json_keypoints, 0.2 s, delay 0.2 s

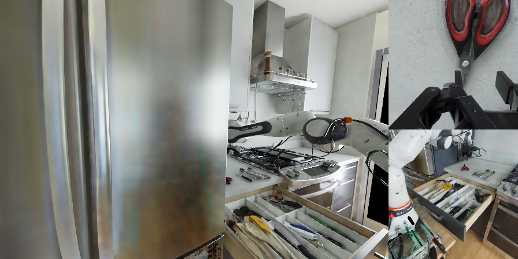R 800 212 95, 16 18 -97, -75 66 0, 46. Camera -52 720 450, 93 -35 -9, -35 -94 2
{"arm": {"points": [781.2, 189.7, 211.0, 825.3, 190.0, 94.6, 775.3, 233.5, 94.6]}}

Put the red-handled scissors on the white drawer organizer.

{"arm": {"points": [798.5, 201.9, 152.4, 846.1, 201.1, 37.4, 800.6, 249.5, 37.4]}}
